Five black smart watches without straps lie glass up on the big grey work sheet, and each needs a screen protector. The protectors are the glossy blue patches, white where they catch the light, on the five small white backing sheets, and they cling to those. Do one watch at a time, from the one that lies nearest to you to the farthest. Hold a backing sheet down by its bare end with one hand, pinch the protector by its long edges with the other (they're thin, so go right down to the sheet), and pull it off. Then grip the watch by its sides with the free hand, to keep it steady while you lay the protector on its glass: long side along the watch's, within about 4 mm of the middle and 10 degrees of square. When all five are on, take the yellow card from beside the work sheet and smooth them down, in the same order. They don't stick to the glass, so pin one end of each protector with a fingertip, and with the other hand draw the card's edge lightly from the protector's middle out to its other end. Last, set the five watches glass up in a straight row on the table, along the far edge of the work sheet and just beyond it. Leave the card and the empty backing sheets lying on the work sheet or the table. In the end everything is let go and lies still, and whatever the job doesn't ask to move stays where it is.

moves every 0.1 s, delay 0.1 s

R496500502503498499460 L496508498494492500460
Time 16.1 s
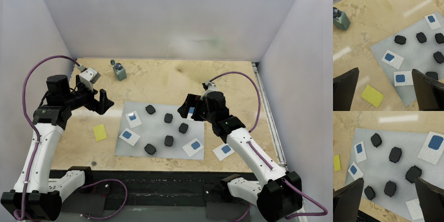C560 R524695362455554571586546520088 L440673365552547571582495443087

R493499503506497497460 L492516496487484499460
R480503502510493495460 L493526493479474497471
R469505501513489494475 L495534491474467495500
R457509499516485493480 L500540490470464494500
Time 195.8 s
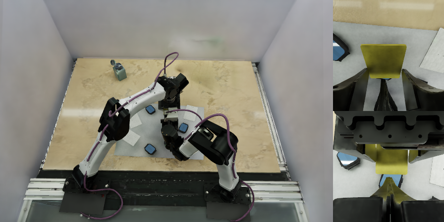C560 R504732374491521597600500509000 L506729384500594535600499502053

hold
L500498500
L500498500
L500498500
L500498500
L500498500
L500498500
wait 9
R499501501 L501500500
R499503502 L501502501
R499507502 L501504501500500501490
R499510502 L500507501
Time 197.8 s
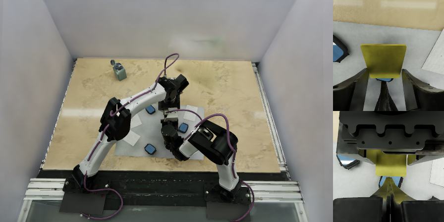C560 R504732374491521597600500509000 L506730384499594534600500502053

R499508502 L500508501
R498503503 L500510501499499501490
R498501503501499501500 L500511501
R498501502 L500512501
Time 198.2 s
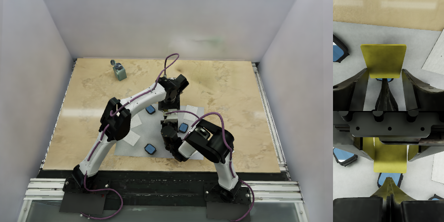C560 R504735374492521597600499509000 L505730384499594535600500503053

R501509499497498497500 L501512501
R504517496495498494500 L501512500
R506524493493498492500 L501512500
R509532491490497489500 L501511501
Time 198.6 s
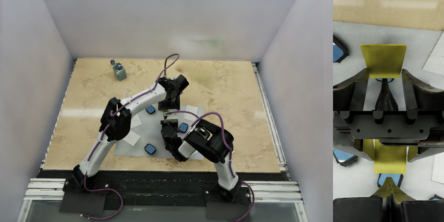C560 R504735374492521597600500509000 L506730384499594534600500503053

R509532491490497489500 L500511501
R509531491491497489500 L500511500
R509531491491497489500 L500511500
R509531491491497489500 L500510500
R509531491490497489500 L500508500
R509531491490497489500 L500504500
R509531491490497489500
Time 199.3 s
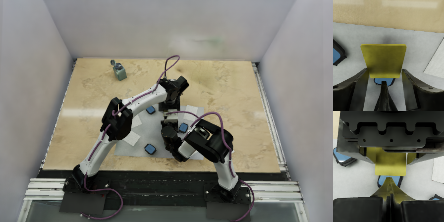C560 R504735374492521597600500509000 L506733384498594534600501503053

R509531491490497489500
R509531490490498489500 L501500504502500501490
R508530490490497489500 L502500508504500501490
R508530490491497489500 L503499511505500501490
R509530491491498489500 L503498516507500501490
R509531491490498489500 L503497519509500501490
R509530491490498489500 L504497522510500500490
R509530491490498489500 L506496524512500500490
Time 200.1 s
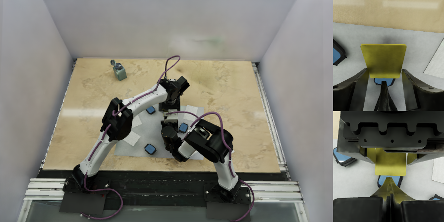C560 R504735374492521597600500509000 L506733384497594534600502503053

R508530491491497489500 L507495527513500499490
R508529491491497489500 L507494530514499499490
R509530491491498489500 L508493533515499498490
R509530491490498489500 L508492537517498498490
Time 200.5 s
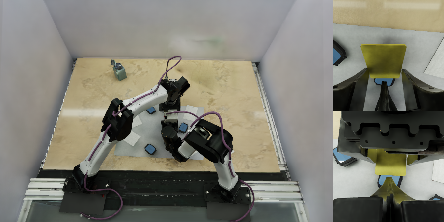C560 R504735374492521598600500509000 L506733384497593536600503501053

R509530491490498489500 L509490540519498497490
R509530491490498489500 L511482543520498496490
R508530491491497489500 L513475546522497493490
R508529491491497489500 L516463551524496491490
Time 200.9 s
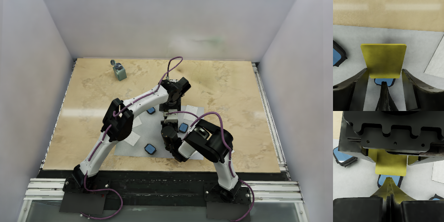C560 R504735374492520598600500509000 L506733384496593537600504499053

R509530491491497489500 L519452555526495488490
R501505500498499497500 L510449541519497491490
R493481509505500506500 L501451524512499494490
R489464513509500511500 L490457514507500495490
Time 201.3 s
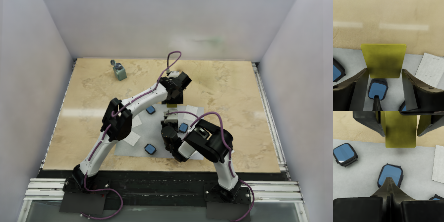C560 R504735374492520598600500508000 L510726396501585553600497503053

R484447517513501516500 L482457511505500494490
R482450516513498514500 L456459506502492493490
R482454516511496511500 L435461502499484492490
R477465512507487503500 L420467495494475492490
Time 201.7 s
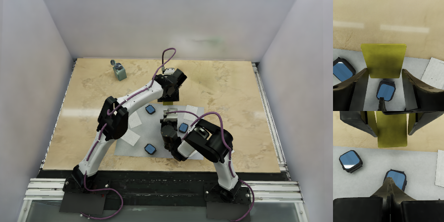C560 R502732376491517598600504509000 L501724397497585552600498508053

R471473511504479495500 L416472492492468492490
R461473514503468488500 L428480488489463492490
R455474515502460483500 L440487483487461492490
R453471519502455480500 L459488481487461493490
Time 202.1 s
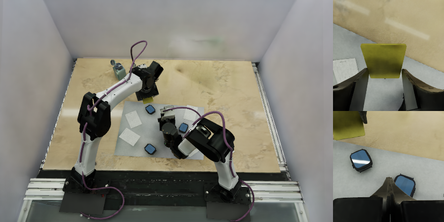C560 R497732378475519595597498525000 L475720397484589542591497541053

R453468520503453480500 L471486479487461493490
R458465522505459484500 L497484485490467493490
R463463523507466488500 L515490490493472493490
R473470516509476495500 L525502494495482496490
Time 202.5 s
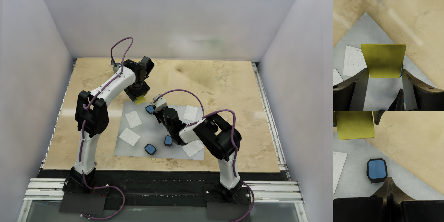C560 R488728385447528580580484558000 L467718395477593527571497570053

R481477511511485500500 L528510495497489498490
R488494503509492503500 L524516494498495500490
R491505501507496504500 L518519495
R493506500506498505500 L508515495500498501490
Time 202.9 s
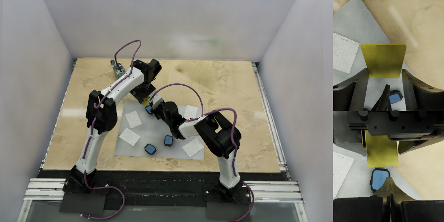C560 R484728387438528574571480567000 L475724395475594522562498578053

R496504500506499505500 L502513497500499502490
R495495502506499505500 L499510496
R494489503507499505500 L500507497
R494487503506499505500 L500505496
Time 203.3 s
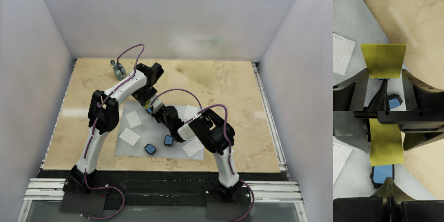C560 R485735386438528573571480567000 L476728395474594521561498580053

R494489502505499504500 L500503496
R495489501505499504500 L500501496
R495490501504499503500 L500499496
R495489501504499503500 L500498496
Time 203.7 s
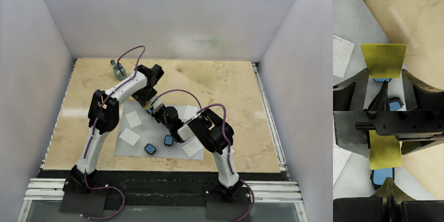C560 R484735387438527574571480567000 L476730395474594521561498580053

R495489501504499503500 L500498496
R495489501504499503500 L499498496
R495490501504499503500 L499497496
R496490501503499503500 L499497497
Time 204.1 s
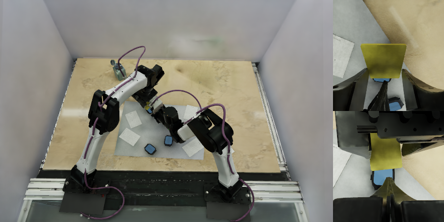C560 R484735387438526574571480567000 L476730395474594522561498579053

R497491501503499502500 L498497497
R499492502 L498497498
R499494501 L498497498
R500496501 L499497498
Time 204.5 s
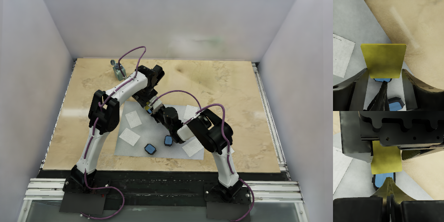C560 R483734387437523574571480567000 L476730394473594521561499579053

R500497501 L499497499
R501498501 L500497500
R500498501 L500497500
L500497501
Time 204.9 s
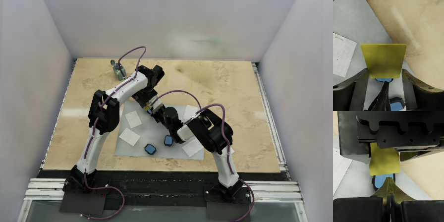C560 R483733387437523574571479567000 L476730394473594521561500579053

L500497501
L500497501
L500497501
L500497501
L500498501
L501498501
L500498501
L500498501
L501498501
L500498501
L501498501
L500498501
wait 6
R499499501501500501500 L501502500499499500490
R498499502 L501504500
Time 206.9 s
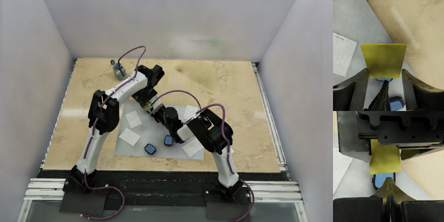C560 R483733387437523574571479567000 L476730394473594521561500579053

R498503502 L501506500
R498506502 L501509500499498501490
R498507502 L501511499
R498508502 L501512499
R498509502 L500513499498498501490
R499510502 L500514499498498501490
R502523498497500498500 L500514499498498501490
R506535493493500495500 L500514499498498501490
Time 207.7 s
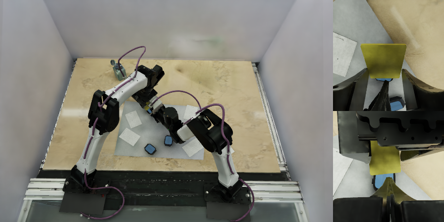C560 R483733387437522574571479567000 L476730394473594521561500579053

R509546489490499492500 L500514499498498501490
R512555485487499489500 L500515499498498502490
R511551486488500490500 L500514499498498502490
R510550485488499490500 L500514499497499502490
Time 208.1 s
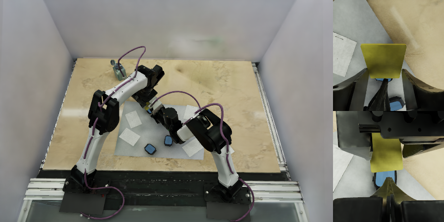C560 R483735387437524574571479567000 L476730394473594521560500580053

R510550485488499491500 L500511499
R511550486488500491500 L500504500
R510550486488500491500
R510550485488499491500
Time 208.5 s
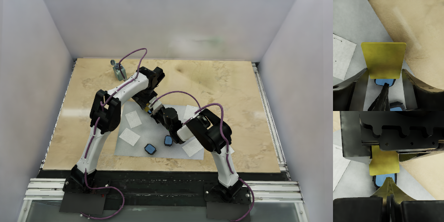C560 R483735387437524574571479567000 L475733394471594519560502580053

R511549486488500491500
R511549486488500491500
R510549486488499491500
R511549486488500491500
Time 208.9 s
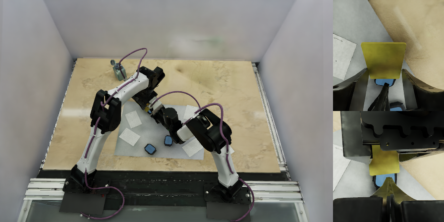C560 R483735387437524574571479567000 L475733394471594518560503580053

R511549486488500491500 L499500503502500501490
R510549485488499491500 L497500506504501503490
R510549486488500491500 L494499509505501504490
R511549486488500491500 L492498512507501506490
R510549486488499491500 L490498514508501507490
R511549486488500491500 L489497516509501508490
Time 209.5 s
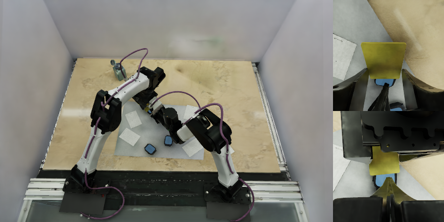C560 R483735387437524574571479567000 L475733394470593520560503580053

R511549486488500491500 L487496517509501509490
R510549485488499490500 L486496519510501509490
R511549486488500490500 L484495521511501510490
R511549486488500490500 L482494524512501511490
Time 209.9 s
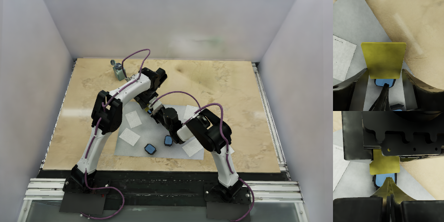C560 R483735387437524574571479567000 L475733394467591523562503579053

R511549486488500491500 L480493526513500511490
R511549486488500490500 L481492523511500510490
R511549486488500490500 L484485523512500508490
R511549486488500490500 L484479525514499507490
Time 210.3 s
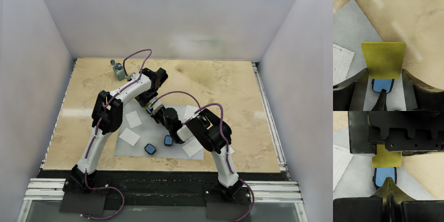C560 R483735387437524574571479567000 L474732398462587529563501578053

R512549487488500490500 L491470524513500503490
R512549487488500490500 L496462524514500500490
R502512498498500499500 L495461516510500501490
R493475510508500508500 L490463507505500502490
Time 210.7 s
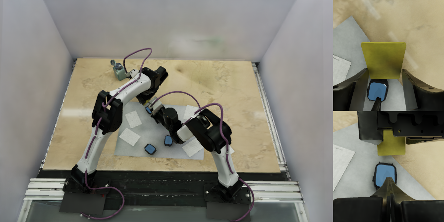C560 R483735387437524574571479567000 L472729402458583537562497578053

R489454514514500512500 L492458505503502500490
R486433518519500516500 L494454506503505497490
R490445515515502513500 L493464506501511495490
R497465510508503509500 L491476503498515493490
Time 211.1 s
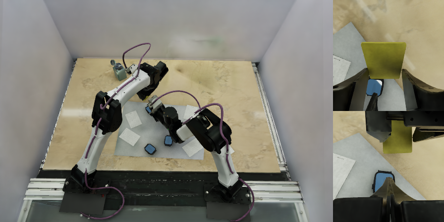C560 R481730389435516575572479567000 L472722404459582540564495577053

R510488503496510504500 L483483494493521492490
R520502500487516501500 L478485489490524491490
R528502494478525500500 L473486485489527490490
R534500488471531499500 L473486485489528489490
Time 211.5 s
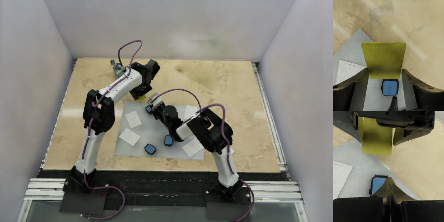C560 R483729390440519578576482563000 L465723401467588534575502566053

R538499480467535499540 L473488484489529489490
R542498476464538498540 L475490484489530489490
R546498477464540498540 L475492482489530489490
R550500476463541497528 L474493480489530489490
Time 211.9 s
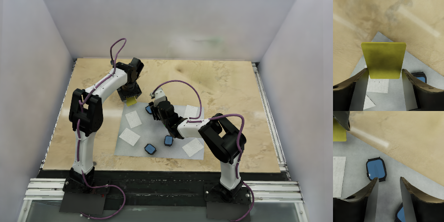C560 R490726384462544582590496544040 L454725395480595525588506548053

R551505473462541495524 L473494477487530489490
R550508470461541493514 L472495475486529489490
R542504476466536495500 L472494476486530489490
R537504484470533496500 L472494476486530489490
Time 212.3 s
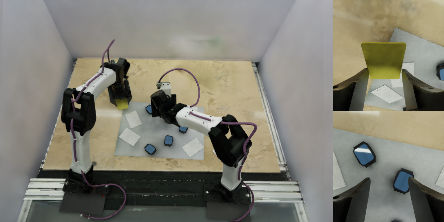C560 R497721379487570570599505513066 L444727390491599513597505525053

R530511491478525496500 L472495477486528490490
R522512495484518497500 L473496479487526490490
R514511494490511497500 L478504482489520492490
R508508496495507498500 L483511486491515493490
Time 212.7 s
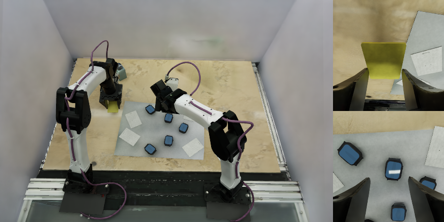C560 R503720378502582557600504491066 L433727385498600500600502503053

R505506499497506499500 L491517495496510496490
R504505501499505499500 L497521501500507498490
R503505502499504499500 L501523500501504499490
R503504503500504499500 L502525498501501499490
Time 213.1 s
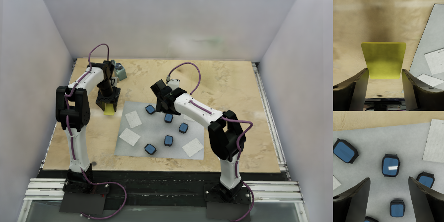C560 R504721377504584554599503488066 L429732384499600495600501495053

R503506502500503499500 L502521496
R504508501500503498500 L502517496500500499490
R502510504503503498500 L502511497
R500513506505503499500 L503508498
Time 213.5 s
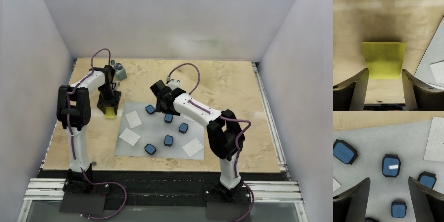C560 R504722377505585553599503486066 L429738383499600494600501495053

R501520505505503498500 L503506497
R502527503505503497500 L503505496
R504523502504502497500 L503504496
R503516502504502497500 L503503495
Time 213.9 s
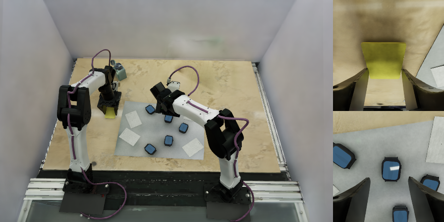C560 R504727377506584554599503484066 L429739383498600495600501495053

R501506503504501498500 L503503495
R500502504504501499500 L503502495
R500503502504501498500 L503501496
R501503502503501498500 L503499497
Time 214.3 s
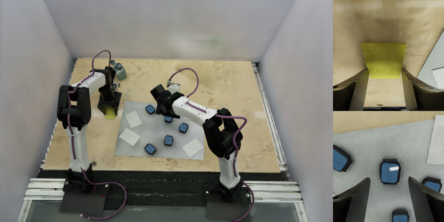C560 R505729378507584554599503483066 L429740383498600495600501494053

R501503501503500498500 L503499497
R502503500 L502499497
R502503500 L502499497
L502499497
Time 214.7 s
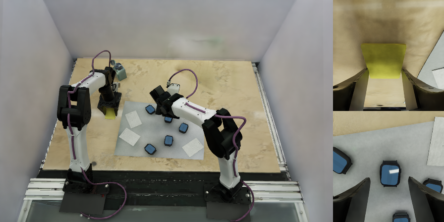C560 R505730378508582556598502483066 L429741383498600495600501495053

L502499497
L502499497
L502499497
R500505498 L502499497
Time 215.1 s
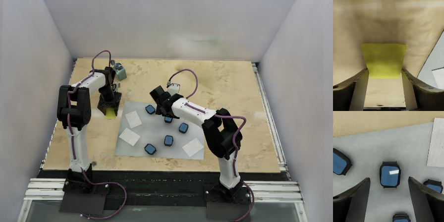C560 R505730378509582557598502482066 L429741383498600495600501495053

R501511496499500499500 L502499497
R501513496 L502499497
R500512497499500498500 L502499497
R500509499 L502499497
R500506500 L502498497
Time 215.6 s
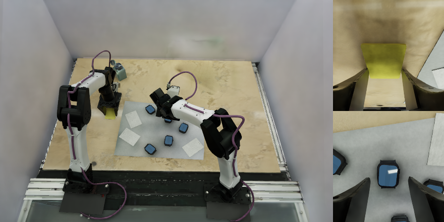C560 R505733377510582556598500483066 L429741383498600495600501495053

R500504500 L502499497
R500503500 L502499497
R500503500 L502499497
R500502500 L502498498
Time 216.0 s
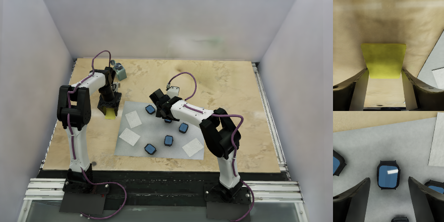C560 R505734377510582556599500483066 L429741383498600495600501495053

R500503500 L502499497
R500502499 L502499497
L502499497
L502499498
